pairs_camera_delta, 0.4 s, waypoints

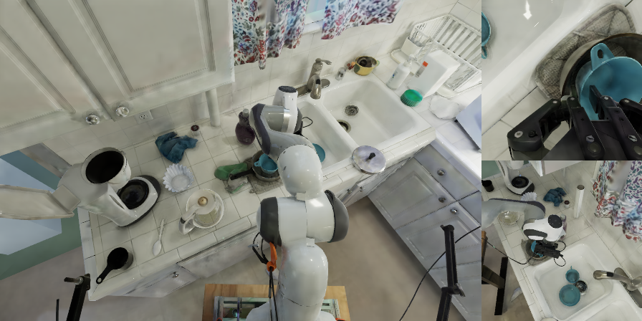R 143 -27 1112, -7 67 74, -25 71 -66, 18. Camera 1205, -1 -51 -86

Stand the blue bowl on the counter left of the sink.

position x=+39 y=-40 z=-13 rotation rx=+0.6 ry=+2.5 rz=+2.2 grip=+17
